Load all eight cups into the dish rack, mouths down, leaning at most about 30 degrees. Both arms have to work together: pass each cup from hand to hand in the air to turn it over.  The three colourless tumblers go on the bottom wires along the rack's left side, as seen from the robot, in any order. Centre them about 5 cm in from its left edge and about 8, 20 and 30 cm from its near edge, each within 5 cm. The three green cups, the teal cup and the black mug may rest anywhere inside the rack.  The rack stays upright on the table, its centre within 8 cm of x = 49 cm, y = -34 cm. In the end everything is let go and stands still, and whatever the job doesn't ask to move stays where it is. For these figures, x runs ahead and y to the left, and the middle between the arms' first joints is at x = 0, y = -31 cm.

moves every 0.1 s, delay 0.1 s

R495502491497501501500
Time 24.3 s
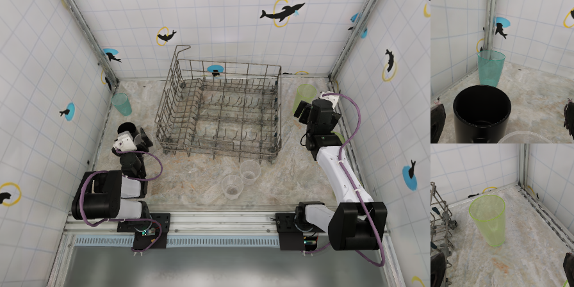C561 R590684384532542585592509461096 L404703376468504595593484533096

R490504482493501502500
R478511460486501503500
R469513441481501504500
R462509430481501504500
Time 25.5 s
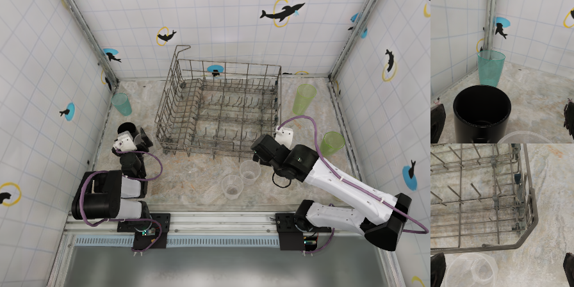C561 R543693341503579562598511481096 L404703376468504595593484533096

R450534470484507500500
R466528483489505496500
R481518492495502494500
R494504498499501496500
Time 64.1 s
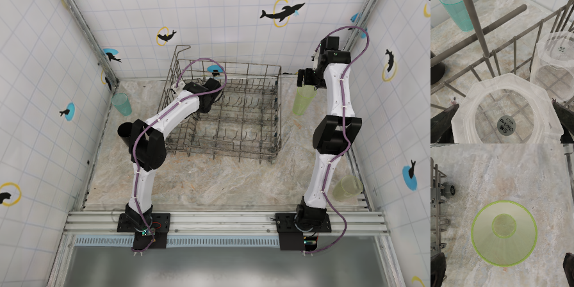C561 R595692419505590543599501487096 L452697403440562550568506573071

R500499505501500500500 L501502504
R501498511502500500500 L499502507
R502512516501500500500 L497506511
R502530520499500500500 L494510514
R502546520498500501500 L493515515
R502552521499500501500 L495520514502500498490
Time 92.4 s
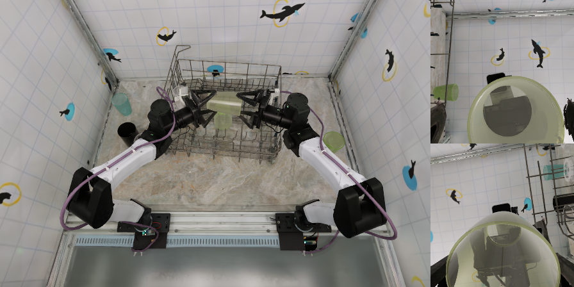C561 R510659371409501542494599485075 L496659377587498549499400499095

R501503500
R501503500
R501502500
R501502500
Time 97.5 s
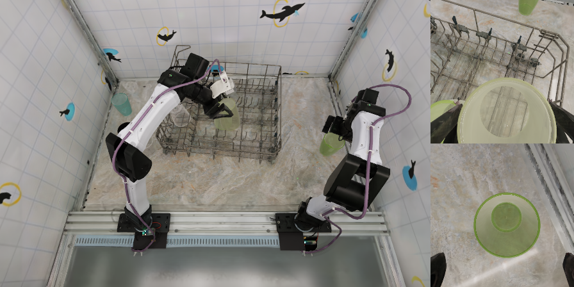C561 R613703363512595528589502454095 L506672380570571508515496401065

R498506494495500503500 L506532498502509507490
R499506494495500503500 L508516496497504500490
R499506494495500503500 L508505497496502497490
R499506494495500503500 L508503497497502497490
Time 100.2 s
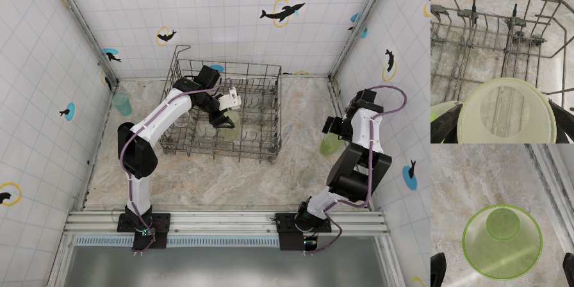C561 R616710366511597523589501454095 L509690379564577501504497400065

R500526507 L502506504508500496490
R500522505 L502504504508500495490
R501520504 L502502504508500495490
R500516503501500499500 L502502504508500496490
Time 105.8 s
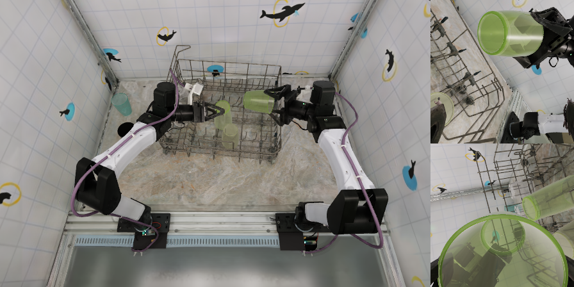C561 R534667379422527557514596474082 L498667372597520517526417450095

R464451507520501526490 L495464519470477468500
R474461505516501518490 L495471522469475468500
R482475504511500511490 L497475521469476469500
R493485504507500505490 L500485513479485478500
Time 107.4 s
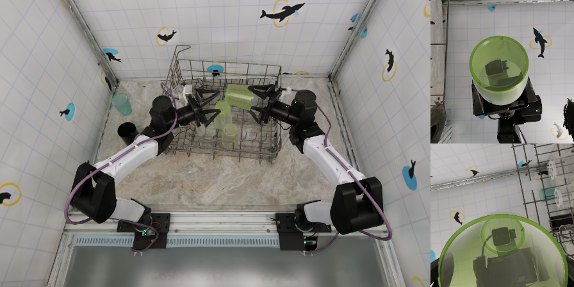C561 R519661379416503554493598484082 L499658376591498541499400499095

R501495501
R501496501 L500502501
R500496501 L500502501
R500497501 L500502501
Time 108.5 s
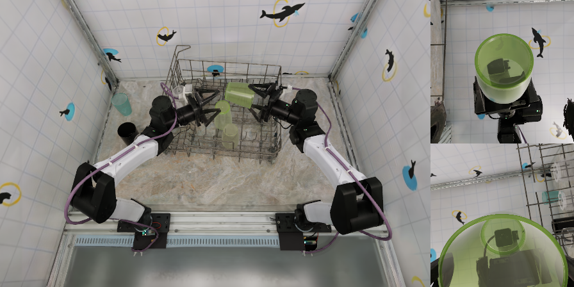C561 R519659380416502555493599486082 L499658376591498541498400498095

hold
L501502500
L501502500
R495501497499498500490 L502500501
R491502494499497500490 L502498502
R482502488499494500490 L503499502
R475502483499492500490 L503499503
R471501480499490500490 L503500502
R472502479499490500490 L503501502
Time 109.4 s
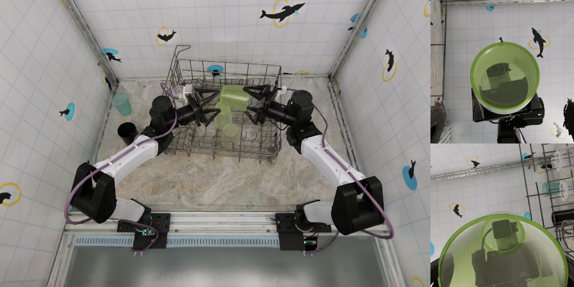C561 R514659376413502549494599486082 L499658376591498541498400498095

R479501484499493500490 L503500502
R486502489499495500490 L503500502
R493501494 L503501502
R497501497 L503501502
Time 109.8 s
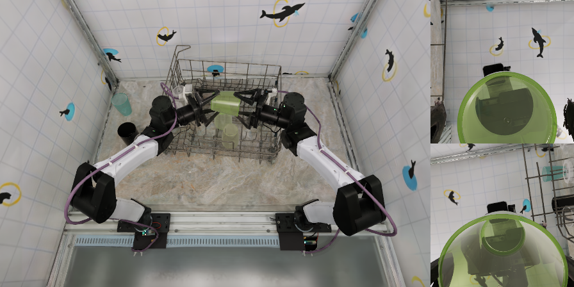C561 R507659371409502542495599485082 L499658376591498541498400498095

R498501498 L503500502
R498502498 L502499501
R498501498 L501497501
R499502499 L500497501
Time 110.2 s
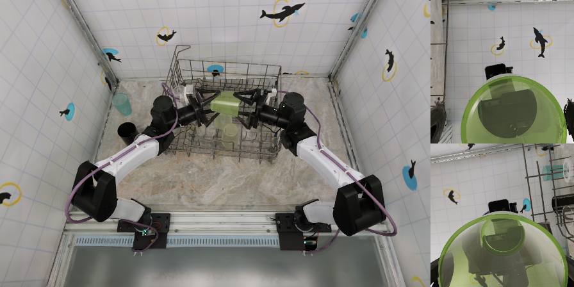C561 R507659371409502542495599485082 L500659376591498541499400499095

hold
hold
hold
hold
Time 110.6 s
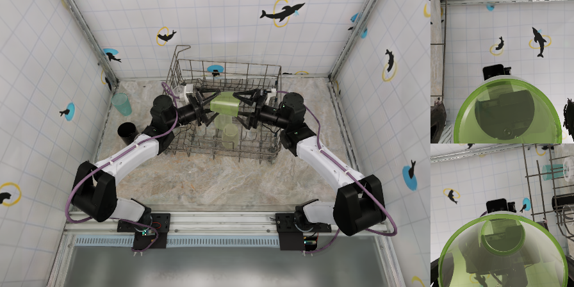C561 R507659371409502542495599485082 L500658376591498541499400498095

hold
hold
L500500500500499500460
L500500500500499500460
L500500500500500500460
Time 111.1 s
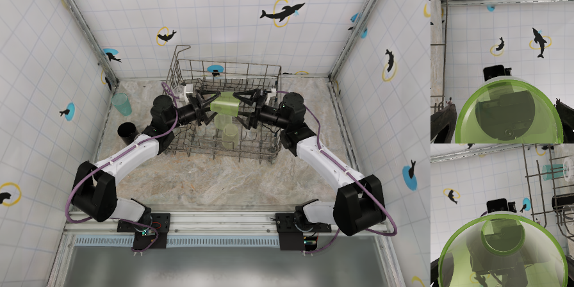C561 R507659371409502542495599485082 L500658377591498541499400499074

L500500500500500500460
L500500500500500500460
L500500499500500500460
R500501499500500500515
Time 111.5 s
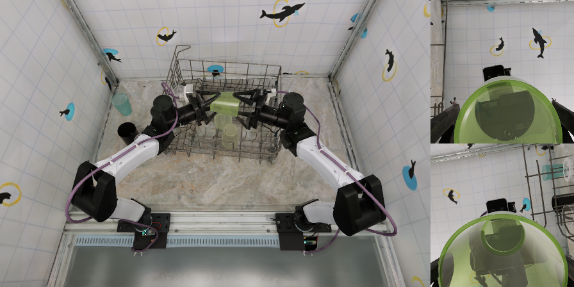C561 R507659371409502542495599485082 L500658377591498541499400499071

R500501500500500500515
R500501500500500500513
hold
L500497499
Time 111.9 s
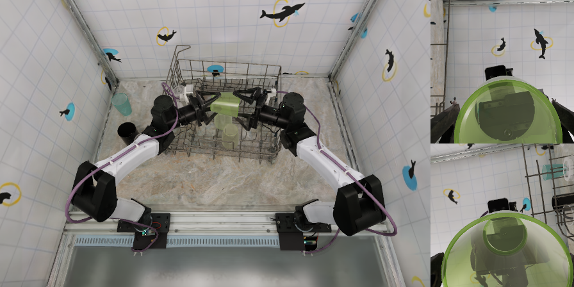C561 R507659371409502542495599485095 L500659377591499542499400500071

L500497499
R504506496498499499500 L500497499
R509512492497497498500 L500497499
R520512488497496498500 L500496500
R529512482496494498500 L500495500502501500490
R547506483496501499500 L500499498506505505490
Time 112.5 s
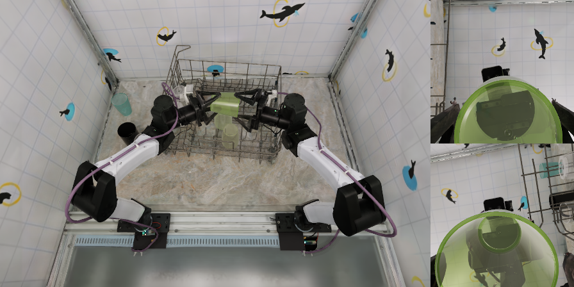C561 R510661370409503541496598483095 L500659377591499542499400500071

R559503483495508499500 L501504495509509509490
R569496488494518499500 L499514490515517518490
R572491492494525499500 L497526485519524526490
R554489493497520499500 L491532487521525529490
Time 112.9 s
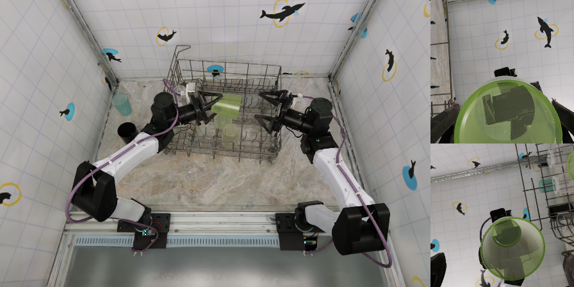C561 R529658368416502554493598484095 L500659375594504535508401488071

R537491493499514499500 L489534487520525529490
R517498496499507499500 L488533488519523528490
R508499498500503499500 L487532489518522526490
R504499498 L486530490517520525490
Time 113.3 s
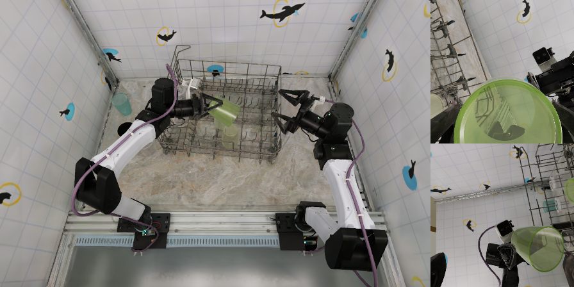C561 R540654367424502565490599486095 L498664376595524521530413460070

R504499498 L484529491516519523490
R504499498 L484527491514518522490
R504499498 L484526492513517521490
R504499498 L485524493512516520490
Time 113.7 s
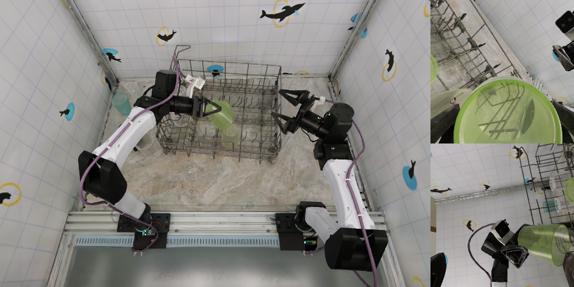C561 R540654367424502565490599486095 L495669377590541513539433437070

R503499498 L485524492511516519490
R501499498 L485523492510517519490
L485523491510517520490
L483523491511520522490
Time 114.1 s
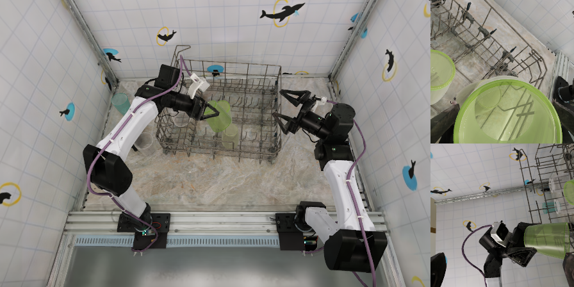C561 R541654367425502566491599487095 L492672378583555509539453421070

L482525490513522525490
L480526494516524529490
L479528496518526532490
L486533499517524529490
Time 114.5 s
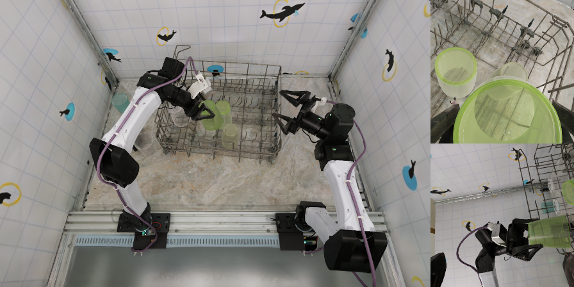C561 R541654367425503566491599486095 L488675382570571510531482407070

L491537502514521524490
L496534500507513513490
L501526500502507504490
L502518495496503500490
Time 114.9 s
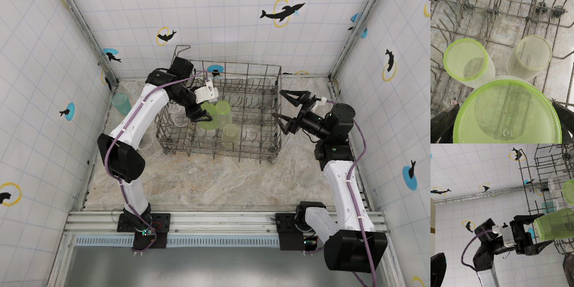C561 R541654367425502566491599486095 L487682384556582513515505401070

L502510491493501499490
L501505491493501498490
L501505490493501499490
L501505490493501499490
L501505490493501499490
L501505490493501499490
L501505490493501499490
L501505491493500499490
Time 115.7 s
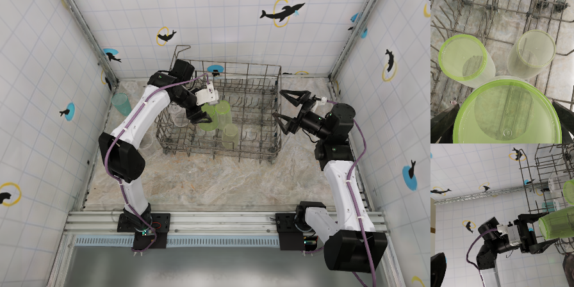C561 R541654367425502566491599486095 L487684385556582512514506401070

L501505491494500499490
L501504493495500499490
L501504495496500499490
L500504497497500500490
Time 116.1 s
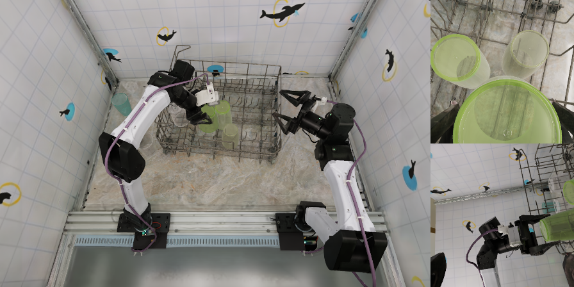C561 R541654367425502566491599486095 L487684383556582509513502401070

L500503498
L499503499
hold
hold
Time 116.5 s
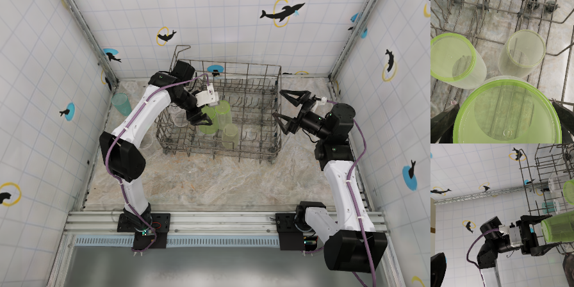C561 R541654367425502566491599486095 L487685382557582507512500401070

hold
L500505501
L500508501501499499490
L501511503
L503509507505499498490
L505506511508500496490
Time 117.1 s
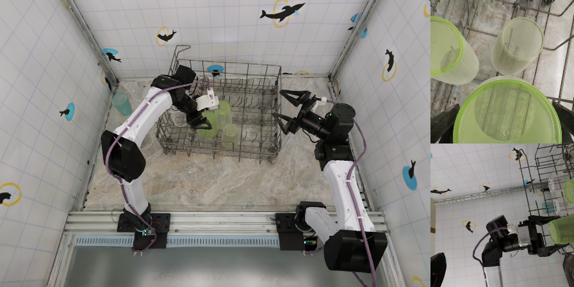C561 R541654367425502566491599487095 L486691380555584503513495401070

L505508512510500496490
L505510511510500496490
L505509512510500495490
L505508512511500495490
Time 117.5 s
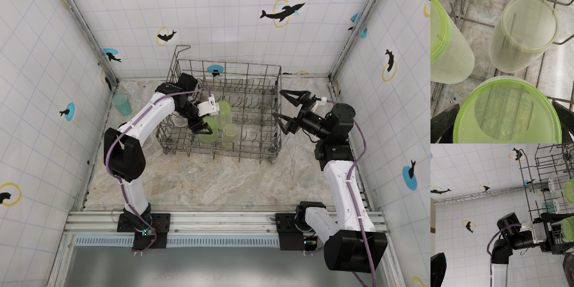C561 R541654367425502566491599487095 L486701381554584502513494401070

L505507512511500495490
L505507512510500495490
L504505511510500496490
L503502509509500497490
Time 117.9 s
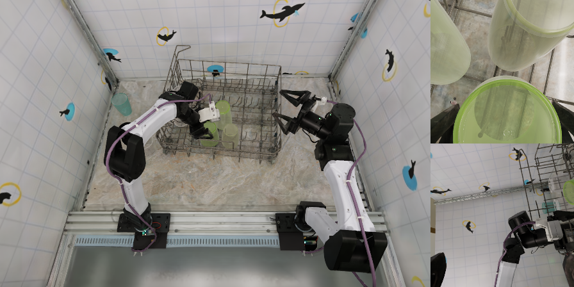C561 R541654367425502566491599487095 L487709381555583503513495401070

L502501507507500497490
L501499507507500498490
L500499506506499499490
L499499504505499499490
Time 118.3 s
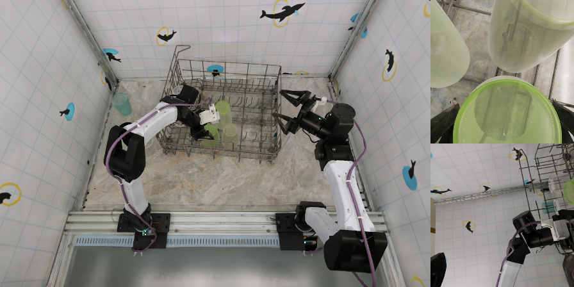C561 R541654367425502566491599487095 L487712381556582504513497401070

L498500503504499500490
L499500503503500500490
L499500503503500500490
L498500503503500500490
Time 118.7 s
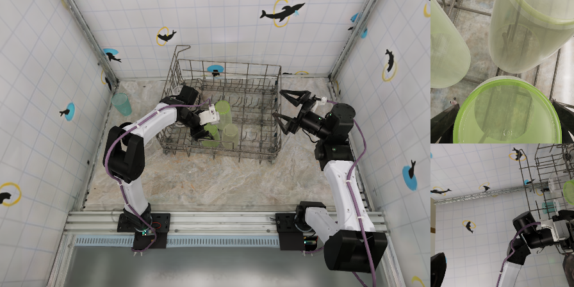C561 R541654367425502566491599487095 L487712381557582505513498401070

L498500503503500500490
L498500503503500500490
L499500503503500500490
L499500503
L499500503
L499499503503499501519
L498499503503499501519
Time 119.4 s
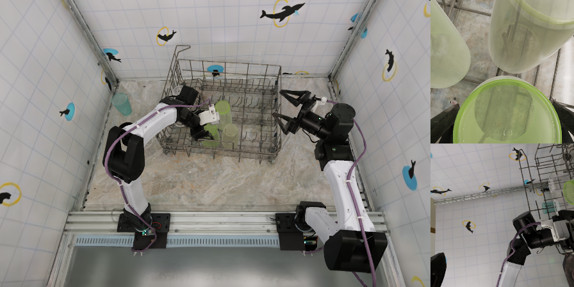C561 R541654367425502566491599487095 L487712381557582506513498401071

L498499503503499501517
L499496505503500500500
L500494506504500500500
L500494505503500500500
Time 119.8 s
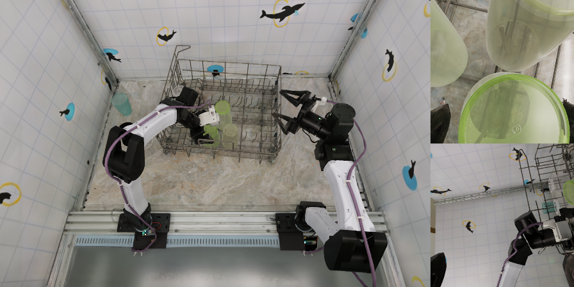C561 R541654367425502566491599487096 L487714381557582505513497401088

L498488505503500500500
L496482503
L493476500
L490471495500501500500
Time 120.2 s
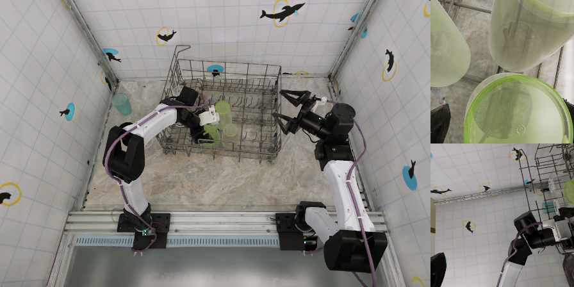C561 R541654367425502566491599487095 L487713381557582506513499401088

L487468493
L484467493498501501500
L481467492497499502500
L479467491496497502500
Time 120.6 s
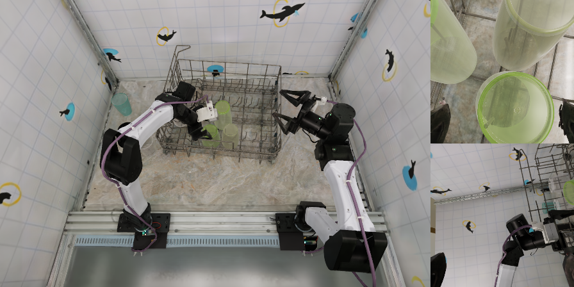C561 R541654367425502566491599487096 L485706381557582507513500401088

L471457491492486503500
L463448492489475504500
L453438496486460503508
L446433497484449503508
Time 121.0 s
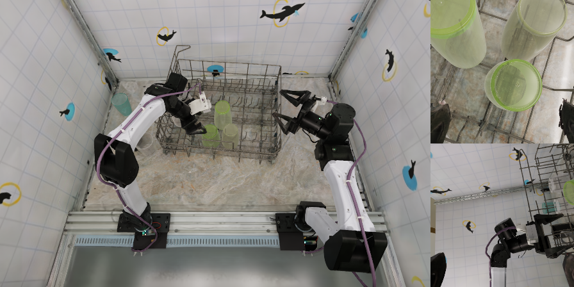C561 R541654367425502566491599487095 L478693382554583512527496404089

L443440497483444501505
L443448496484443500500
L443463492483443498500
L443471491484444497500
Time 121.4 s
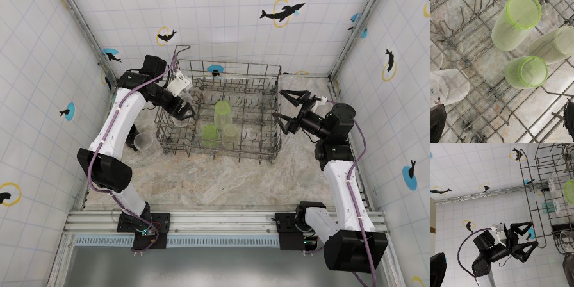C561 R541654367425502566491599487096 L463673384545584530570488430095

L443480489484444496500
L443485488485445495500
L443499485483445495500
L442511484481446495500
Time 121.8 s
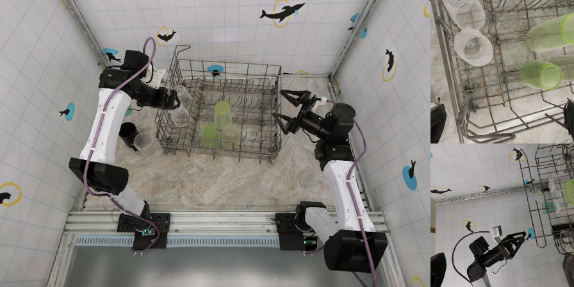C561 R541654367425502566491599487095 L448668383531587538594477476095

L443517485482446494500
L443522486482447493500
L444524492485447493500
L445525497488446494500
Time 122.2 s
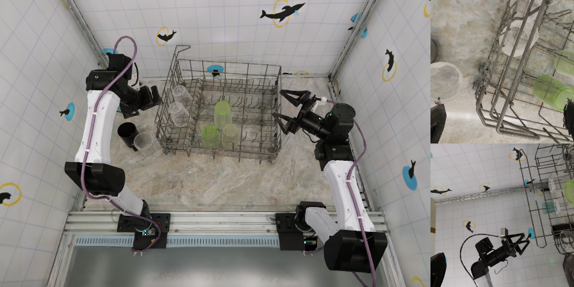C561 R541654367425502566491599487095 L432672380518591536591471530095

L450533495488445497500
L454539495488445499500
L465548493488443504500
L472554491488441509500
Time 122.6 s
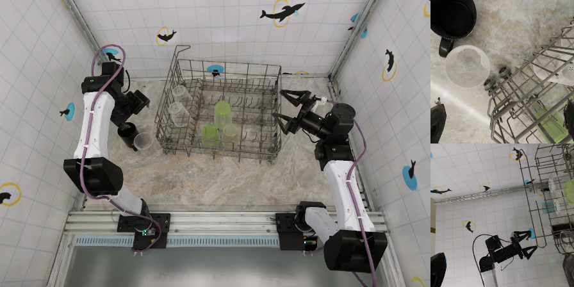C561 R541654367425502566491599487096 L419683378505596528562475574095

L486557487487446511500
L498557485487452512500
L505544487488469509500
L507531487488484506500
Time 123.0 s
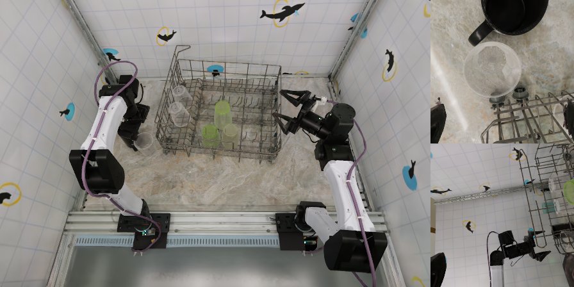C561 R541654367425502566491599487096 L419698374488599513522490597095

L501516491492492504500
L497510492494496504500
L495509492494497504500
L495509492493498504500
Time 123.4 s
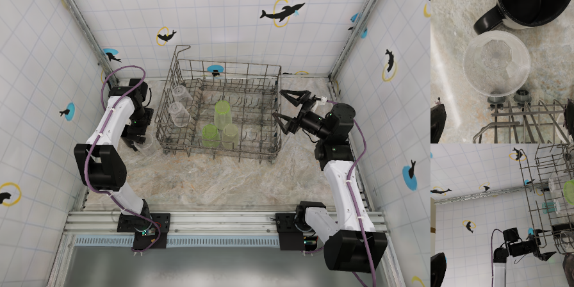C561 R541654367425502566491599487096 L421702373487599509513493599095

L495509493494499504500
L495509493494499504500
L495508493494500503500
L497506493495500502500
